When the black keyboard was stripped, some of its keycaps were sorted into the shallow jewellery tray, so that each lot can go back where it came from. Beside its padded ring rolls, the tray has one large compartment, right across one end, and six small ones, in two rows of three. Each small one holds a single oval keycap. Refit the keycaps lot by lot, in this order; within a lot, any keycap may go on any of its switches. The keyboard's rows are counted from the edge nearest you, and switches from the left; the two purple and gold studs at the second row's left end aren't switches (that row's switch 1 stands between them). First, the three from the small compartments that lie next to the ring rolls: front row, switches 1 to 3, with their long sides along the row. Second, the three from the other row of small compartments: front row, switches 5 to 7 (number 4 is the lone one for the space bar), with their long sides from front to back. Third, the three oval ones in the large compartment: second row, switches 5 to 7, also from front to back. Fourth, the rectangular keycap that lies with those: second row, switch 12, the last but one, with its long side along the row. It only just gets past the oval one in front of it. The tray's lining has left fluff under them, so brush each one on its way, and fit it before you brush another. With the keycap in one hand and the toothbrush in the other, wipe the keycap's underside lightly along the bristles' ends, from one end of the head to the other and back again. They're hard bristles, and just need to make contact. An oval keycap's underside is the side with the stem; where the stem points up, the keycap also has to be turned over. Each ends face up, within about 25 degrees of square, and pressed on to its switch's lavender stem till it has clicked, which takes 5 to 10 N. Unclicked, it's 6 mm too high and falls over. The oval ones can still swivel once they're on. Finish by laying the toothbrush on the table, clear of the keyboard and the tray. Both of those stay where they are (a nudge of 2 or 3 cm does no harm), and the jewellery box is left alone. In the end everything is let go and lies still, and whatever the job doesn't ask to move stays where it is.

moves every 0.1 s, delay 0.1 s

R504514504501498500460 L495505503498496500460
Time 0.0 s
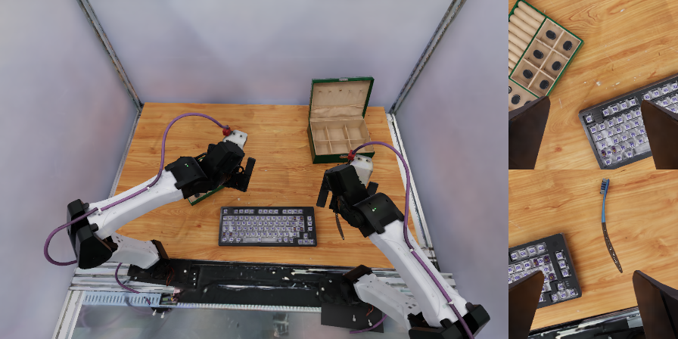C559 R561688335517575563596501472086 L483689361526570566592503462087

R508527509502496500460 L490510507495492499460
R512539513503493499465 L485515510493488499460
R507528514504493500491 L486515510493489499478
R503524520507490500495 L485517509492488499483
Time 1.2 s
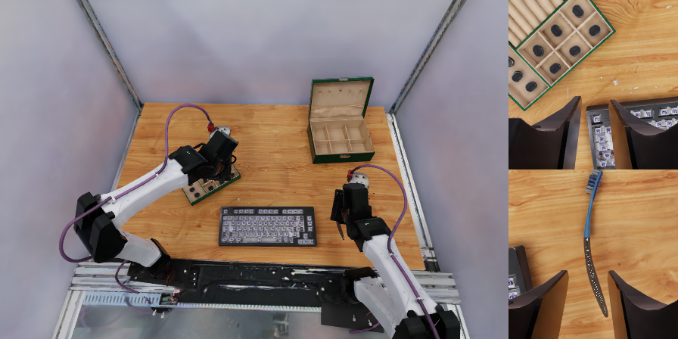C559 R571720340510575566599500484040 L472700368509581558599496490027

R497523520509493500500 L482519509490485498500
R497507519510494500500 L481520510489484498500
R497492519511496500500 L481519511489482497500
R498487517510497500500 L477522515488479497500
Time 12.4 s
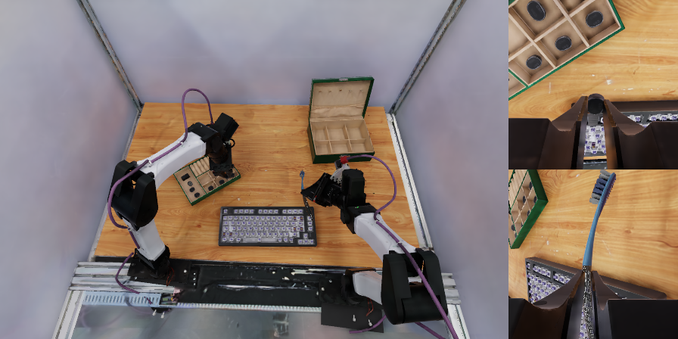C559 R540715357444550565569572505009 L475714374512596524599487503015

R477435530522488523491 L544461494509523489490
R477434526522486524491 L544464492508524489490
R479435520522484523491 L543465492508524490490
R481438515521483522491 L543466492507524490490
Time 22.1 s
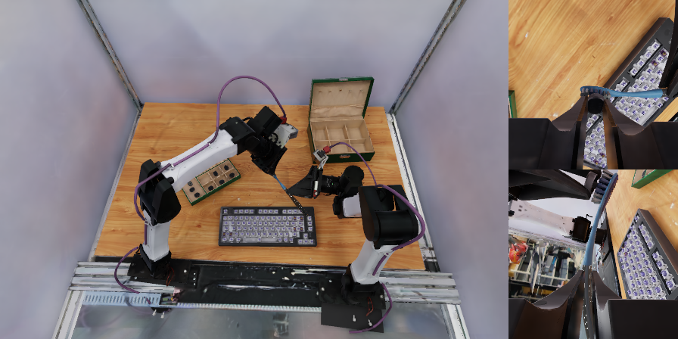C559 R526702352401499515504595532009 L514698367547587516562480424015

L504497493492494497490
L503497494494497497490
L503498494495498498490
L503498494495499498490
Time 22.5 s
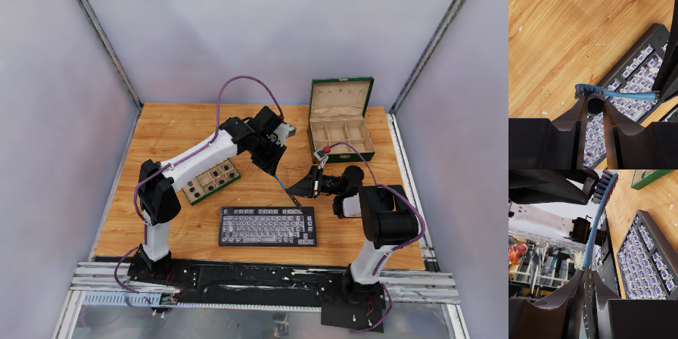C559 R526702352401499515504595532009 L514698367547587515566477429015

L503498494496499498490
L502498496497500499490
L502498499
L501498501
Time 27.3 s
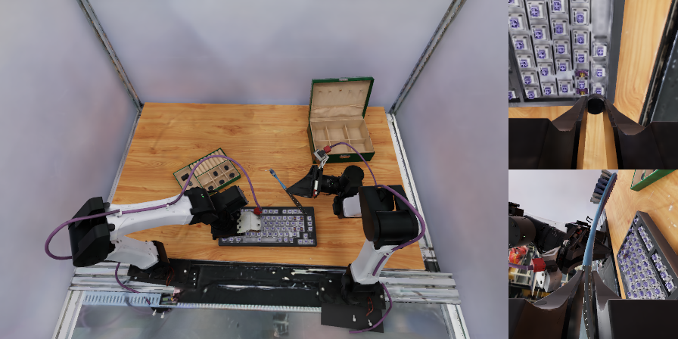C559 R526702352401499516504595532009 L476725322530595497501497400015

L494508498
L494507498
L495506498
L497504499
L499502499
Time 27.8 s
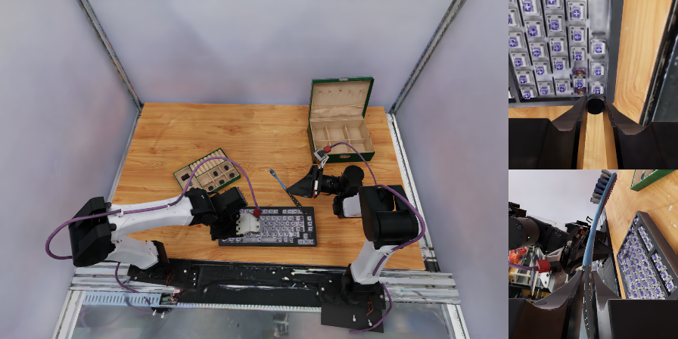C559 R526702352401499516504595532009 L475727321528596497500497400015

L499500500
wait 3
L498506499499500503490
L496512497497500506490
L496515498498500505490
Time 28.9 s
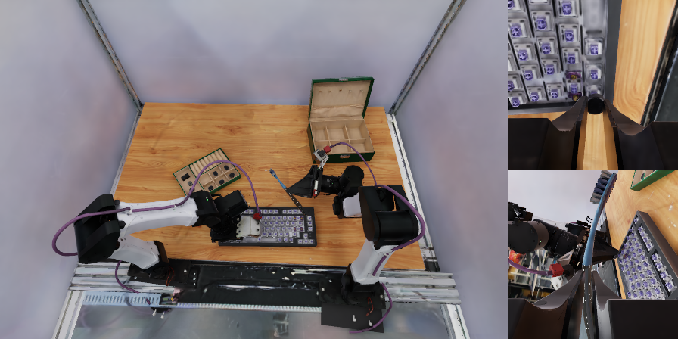C559 R526702352401499516504595532009 L473731320524597495499495400015

L486521494496499509490
L482523492496499510490
L478523491495499511490
L478523491495499511490
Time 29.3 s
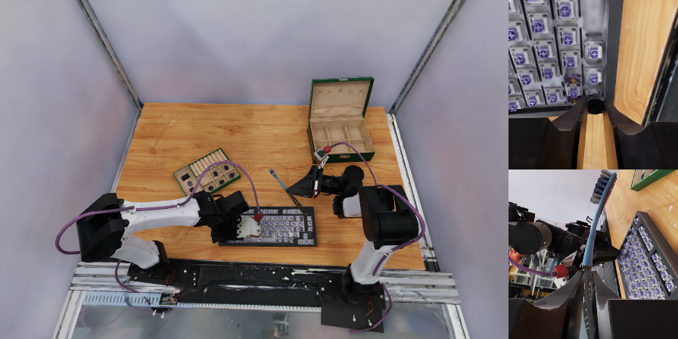C559 R526702352401499516504595532009 L473732320523597494499495400015

L478523491495499511490
L486514494497499507490
L493507497499499503490
L497503499500499501490
L499501500500499500490
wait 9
L499499500500500501514
L499497500500500501512
L499495500500500501511
L500491500
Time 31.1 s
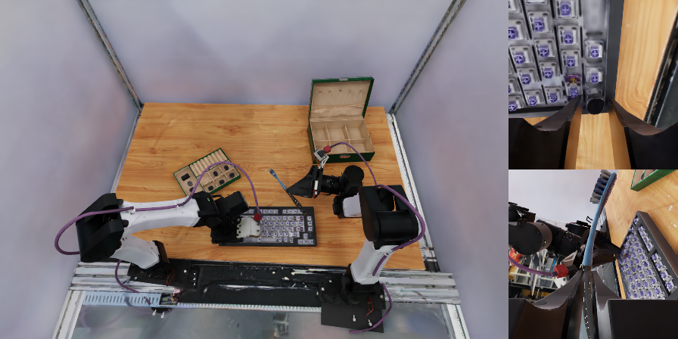C559 R526702352401499516504595532009 L473732320523597495499495400026

L499477503499497501500
L499463506499493501500
L499462516500486500500
L498467524500479499500
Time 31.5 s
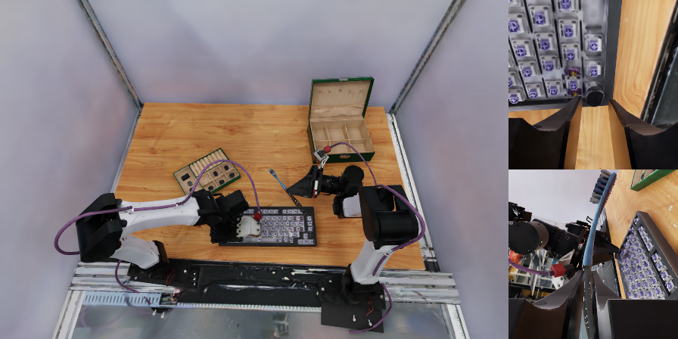C559 R526702352401499516504595532009 L473729321522597495501495400027

L491480528500473501500
L489487529499471502500
L492489529499470501500
L495490531500470500500
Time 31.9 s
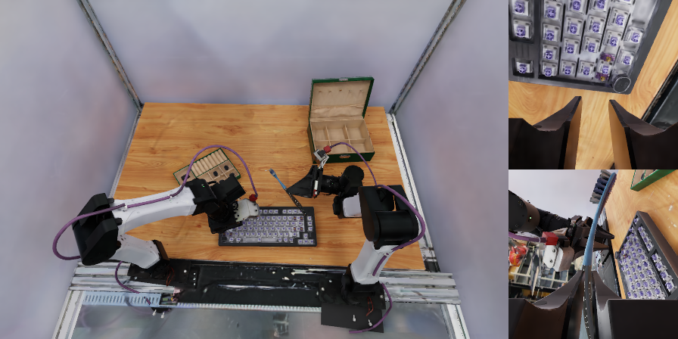C559 R526702352401499516504595532009 L471725329522597501524496403027

L496491532500469500500
L497491532500470500500
L499490534501469499500
L500489536502469499500
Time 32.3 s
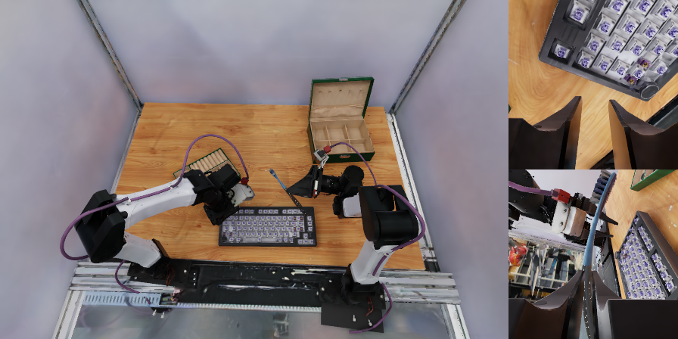C559 R526702352401499516504595532009 L468725336519598506550496414027

L500490536502469499500
L500490537502469498500
L499490538502469498500
L498490538503469498500
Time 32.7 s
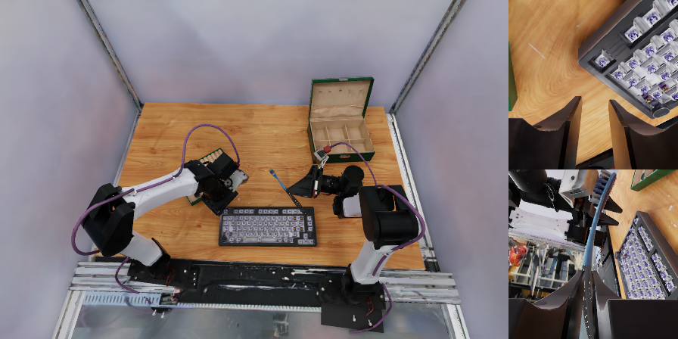C559 R526702352401499516504595532009 L467725345515598511572496431027

L499490538503469499500
L499490538503469499500
L498490539503469499500
L496491538503468499500
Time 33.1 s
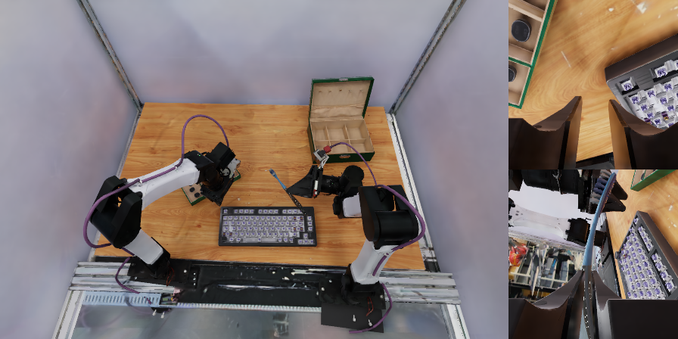C559 R526702352401499516504595532009 L466725354511598515589497454027

L495491538503468500500
L495491537503468500500
L494491537502468500500
L492491535502468501500
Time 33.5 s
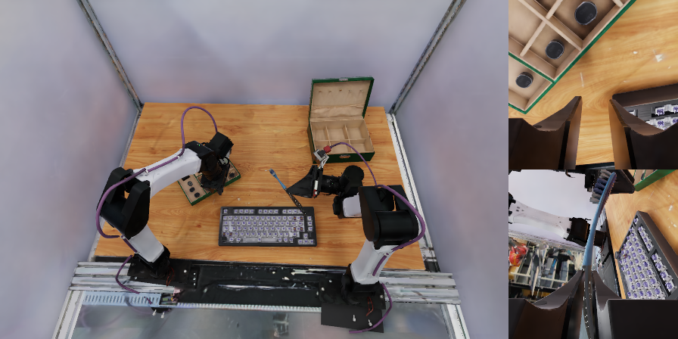C559 R526702352401499516504595532009 L465725364506598519598498480027

L490491534501468501500
L490491533501467501500
L489492533501467501500
L488492532500467502500
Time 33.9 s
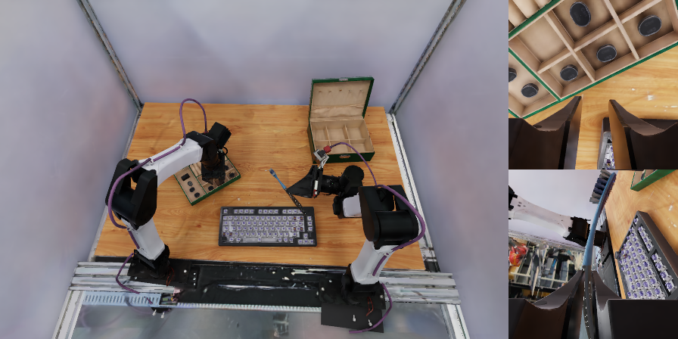C559 R526702352401499516504595532009 L463725374500598521600498509027

L488493531500468502500
L488494528500470502500
L489495521500476502500
L490498515500481503500
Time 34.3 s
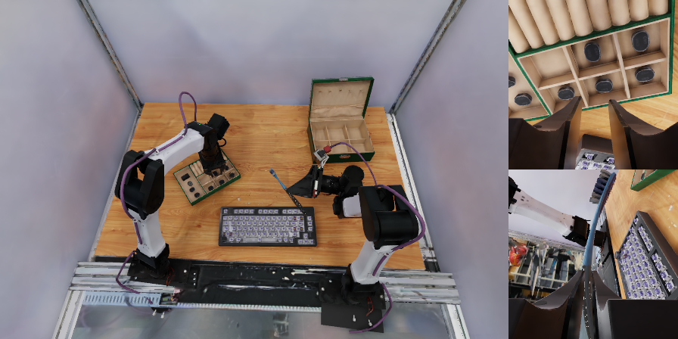C559 R526702352401499516504595532009 L462726383494598521593498535027

L491500512500485503500
L492501511500488502500
L491501511500489502500
L492499511501490502500
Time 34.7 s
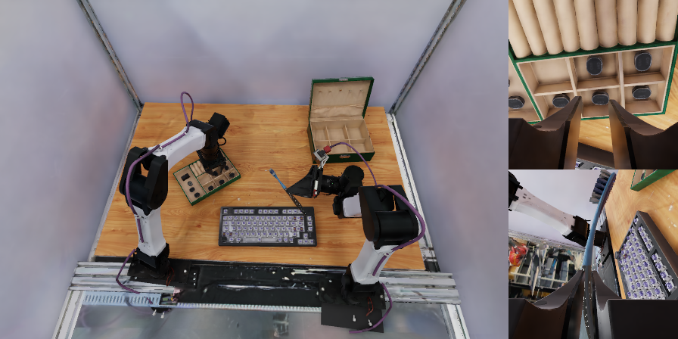C559 R526702352401499516504595532009 L461728385491598519589499546027

L492499513501491502500
L494499513502491502500
L494497513502493501500
L494495511502494501500
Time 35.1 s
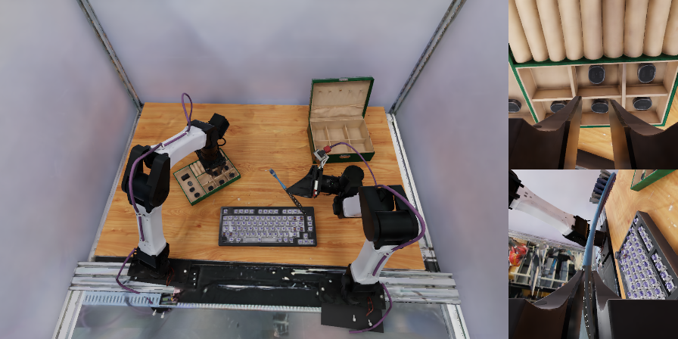C559 R526702352401499516504595532009 L460730386489598517586501551027

L494493511502495501500
L495493511502496501500
L495493511502496501500
L496493510502497501500
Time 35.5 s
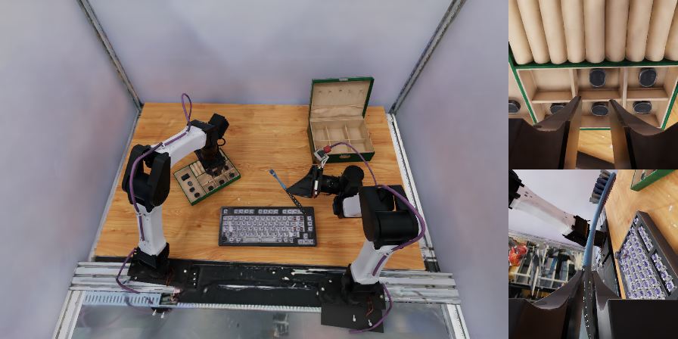C559 R526702352401499516504595532009 L460731386489598517585500553027

L495493508502497501500
L495496502
L497499498
L498499497
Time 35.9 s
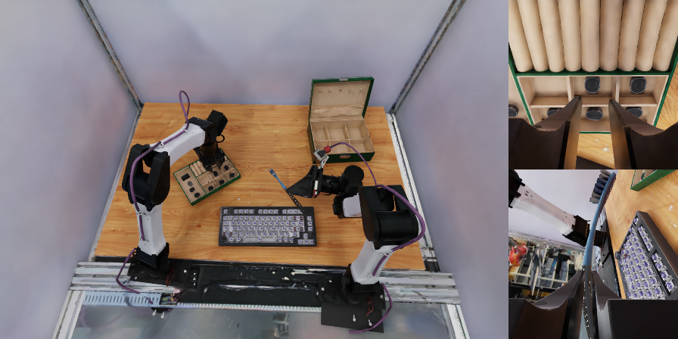C559 R526702352401499516504595532009 L459729389488597519583499555027

L499499498
hold
hold
hold
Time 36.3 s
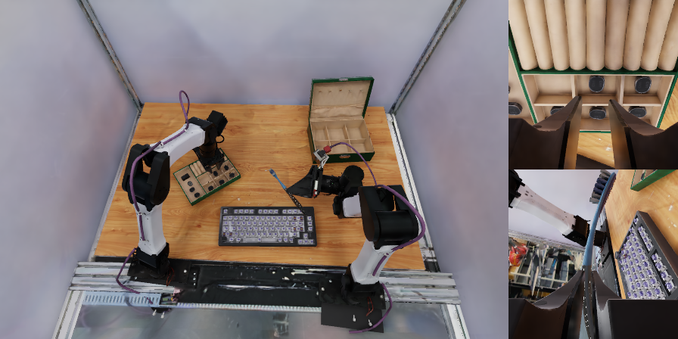C559 R526702352401499516504595532009 L459729389487597518583501556027

hold
L501503500
L501506501
L501509501
L501511501
L501511501
L501511500
L500510498
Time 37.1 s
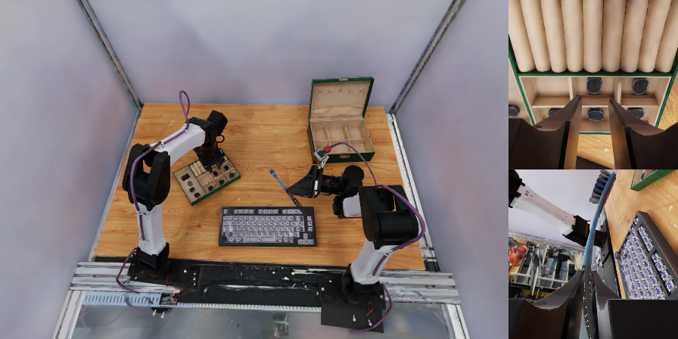C559 R526702352401499516504595532009 L459729389487597519583500556027

L500509498
L500509497
L500509497
L500509497
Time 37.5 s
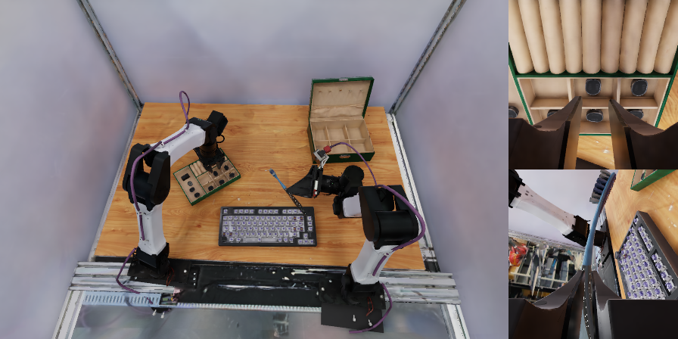C559 R526702352401499516504595532009 L459730389488597519583500556027

L500506498
L501503500
hold
hold
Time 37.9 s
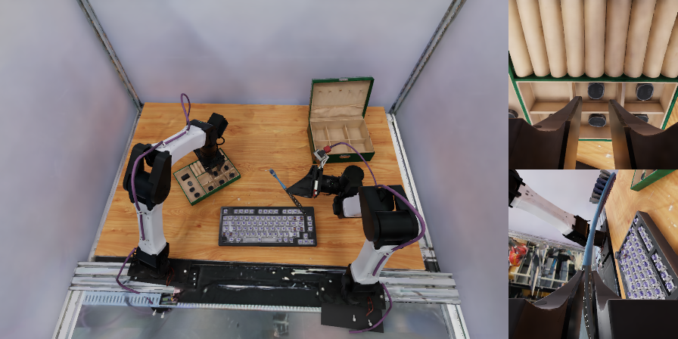C559 R526702352401499516504595532009 L459732389487597519583500556027

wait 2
L501503499
L500507499
L500507499500501500500
L500509499
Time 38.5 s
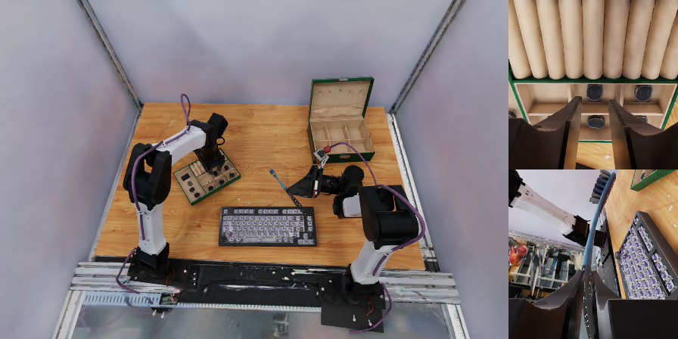C559 R526702352401499516504595532009 L459733389487597519583500556027

L501509500
L501508501
L501508500
L501507500
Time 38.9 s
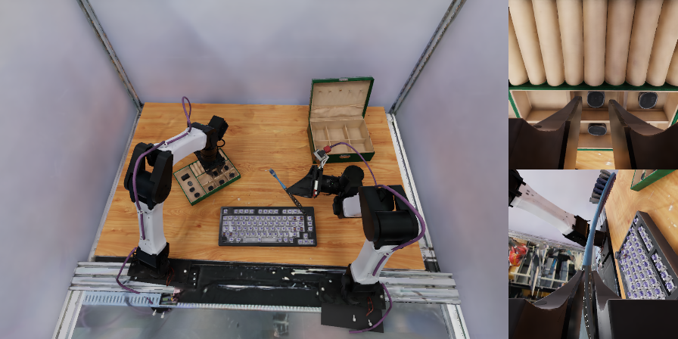C559 R526702352401499516504595532009 L459735389487597519583500556027

L501505500
L501503500
hold
hold
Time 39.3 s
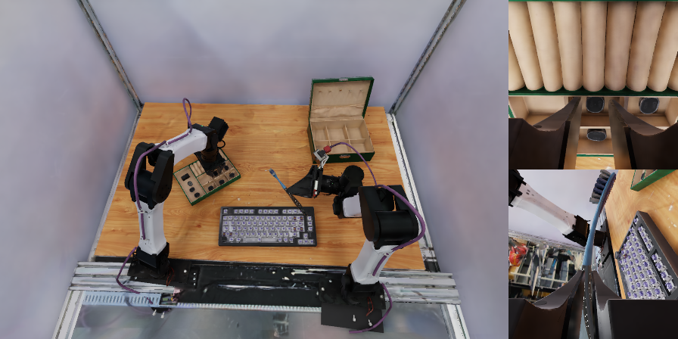C559 R526702352401499516504595532009 L459737389487597519583500556027

hold
hold
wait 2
L501500499499501500474
L501499500500501500474
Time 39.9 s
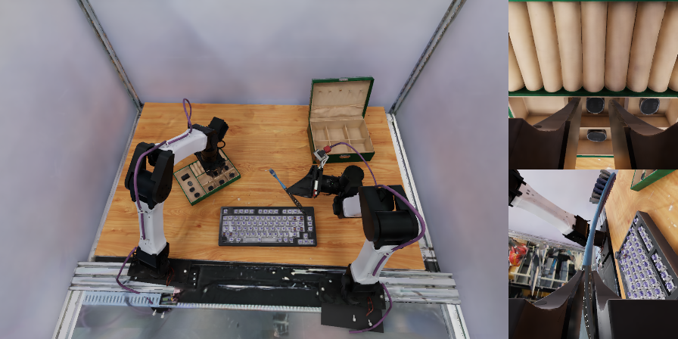C559 R526702352401499516504595532009 L459737389487597519583500556021

L500499500500501500485
L500500500500501500486
L500500500499501500486
L500500500499501500486
L500500500
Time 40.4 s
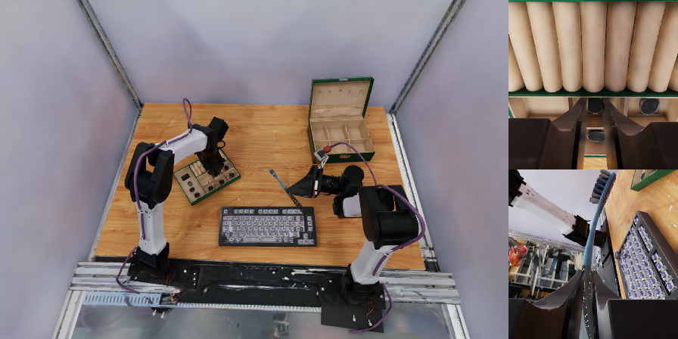C559 R526702352401499516504595532009 L459737389487597519583500555015

hold
L501483500
L501466500
L507451497501503499490
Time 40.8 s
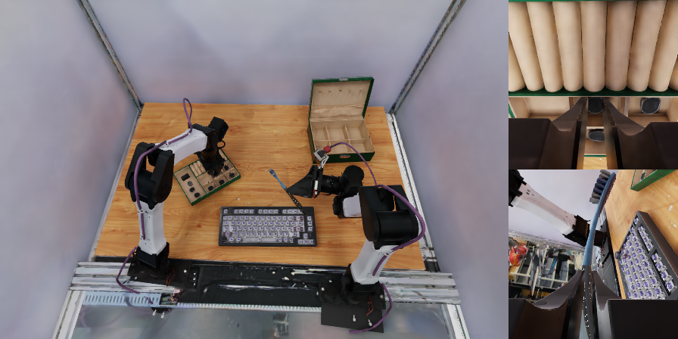C559 R526702352401499516504595532009 L459736389487597518584501555015

L513441494502507498490
L522446486504514496490
L531449481505521493490
L538455479507525491490
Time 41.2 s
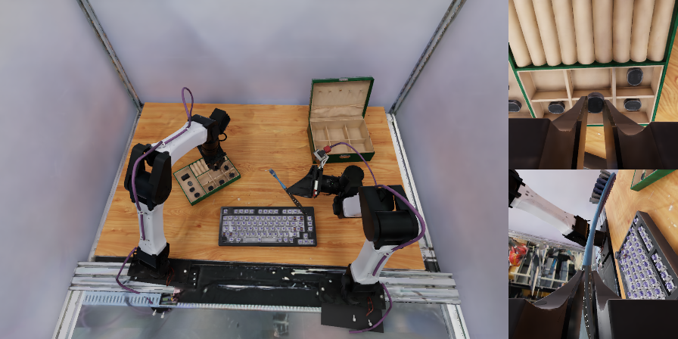C559 R526702352401499516504595532009 L462726388489597520587500549015

L540459480507526490490
L540463481507526490490
L540464482507527489490
L541464483508527488490
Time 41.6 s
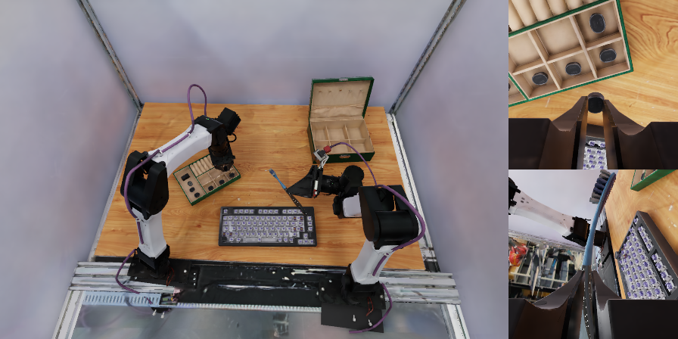C559 R526702352401499516504595532009 L473718382500597524597494525015

L543462485509527487490
L545460486509527486490
L546458486510528486490
L547456488510528485490
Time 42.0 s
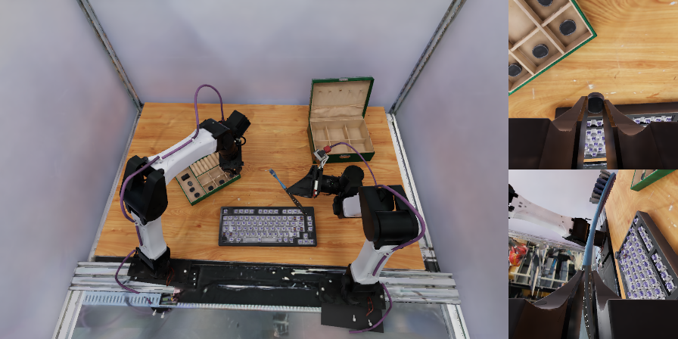C559 R526702352401499516504595532009 L483713376512596524599488498015

L547454487511528485490
L548453487511528484490
L548453486510528484490
L536460491509520486490
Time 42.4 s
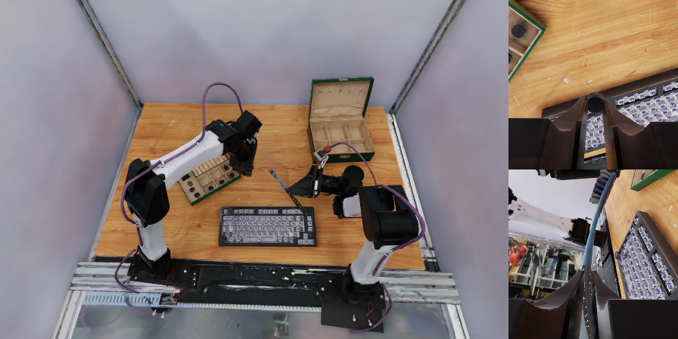C559 R526702352401499516504595532009 L495707371526594524594481472015

L533462492508519486490
L529467491507517488490
L531466491506518488490
L527468493506514488490
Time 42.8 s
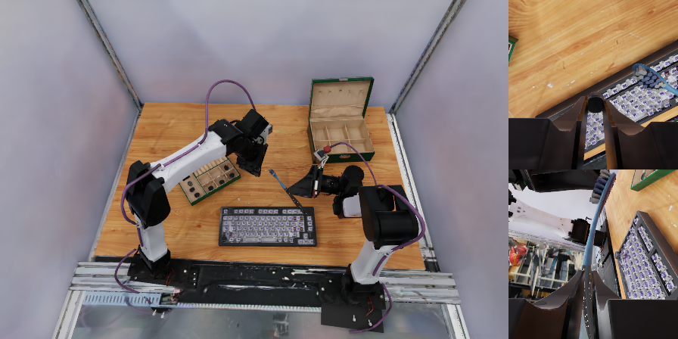C559 R526702352401499516504595532009 L503702368536591522586477455015

L525473493504513490490
L520480493503511492490
L520480494503510492490
L519482493502509492490
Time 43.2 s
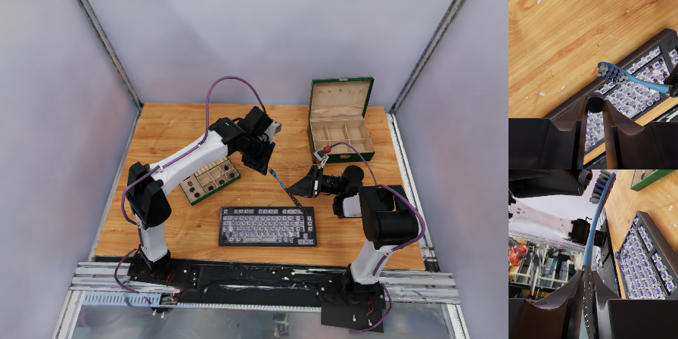C559 R526702352401499516504595532009 L508697367543588521579475444015

L518484493502509493490
L517484494501508493490
L518484494502508493490
L517483494501508493490
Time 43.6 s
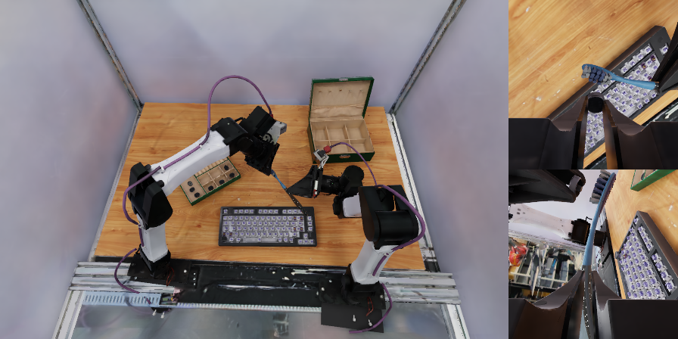C559 R526702352401499516504595532009 L511695365546587519575474439015

L514485494501506494490
L512486496500505494490
L509488496500503495490
L508489496500503495490
